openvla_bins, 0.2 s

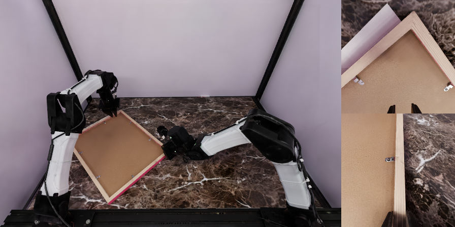R -30 160 795, -55 10 83, 70 -48 53, 14. L -312 7 901, 2 69 72, 99 -11 7, 16. Camera 671, -1 -75 -66

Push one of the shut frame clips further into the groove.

128 128 128 128 128 128 0 148 130 127 129 145 145 48
